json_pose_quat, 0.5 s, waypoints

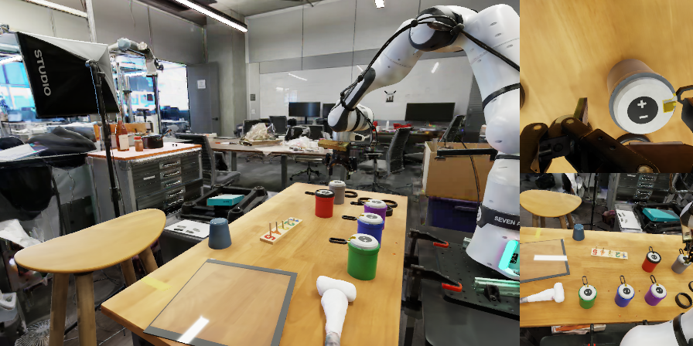R 489 -359 127, 3 -2 -100, 94 -34 3, 82. Camera 251 832 426, 46 -86 -23, -88 -48 -1
{"arm": {"position": [0.489, -0.359, 0.127], "rotation": [0.014, 0.819, 0.573, 0.007], "gripper": 0.082}}

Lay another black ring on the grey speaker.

{"arm": {"position": [0.484, -0.461, 0.112], "rotation": [0.000, 0.717, 0.697, 0.001], "gripper": 0.083}}
